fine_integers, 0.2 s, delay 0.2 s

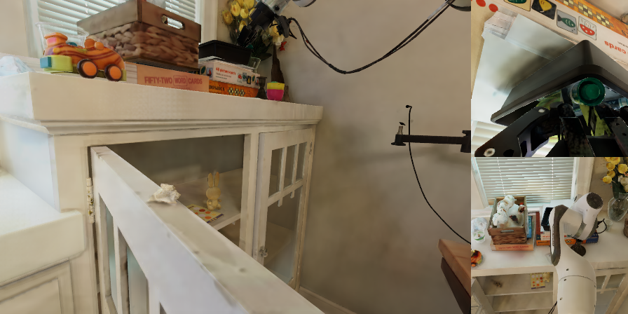R 781 -348 163, 61 6 -79, -22 97 -9, 17. Camera 383 491 -33, 40 -89 -19, -91 -42 5
78124,-34763,16295,-3124,24650,-180,1690

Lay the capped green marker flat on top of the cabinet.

77607,-34866,17900,-3063,24235,-189,0
